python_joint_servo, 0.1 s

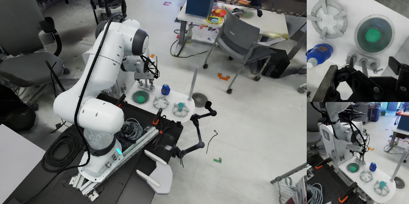R joints 8 56 4 -101 -9 161 -7, 620 151 167, 6 4 -100, -45 89 0, 78. Camera -208 -369 1154, 55 29 -78, 47 -88 0
arm.servo_j([0.143, 0.981, 0.074, -1.770, -0.162, 2.814, -0.128])
arm.gripper.move(0.078)

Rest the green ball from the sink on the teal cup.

arm.servo_j([0.200, 1.059, 0.039, -1.760, -0.129, 2.912, -0.023])
